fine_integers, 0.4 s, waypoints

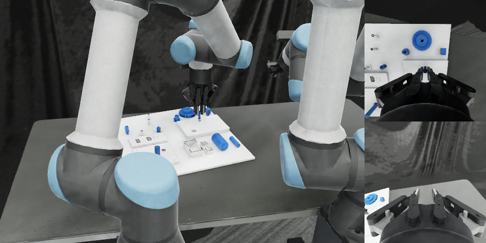R 520 -266 190, 75 -18 -64, -22 -97 1, 34. L 558 3 65, 0 0 -100, 15 -99 0, 11. Camera -603 313 661, 86 -19 -47, -21 -98 0
52012,-26569,18997,27330,-3039,12878,3403,55811,276,6475,31307,2345,69,1141

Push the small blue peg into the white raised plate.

51976,-26610,19020,27328,-3034,12888,3386,55811,276,6075,31339,2311,-38,0
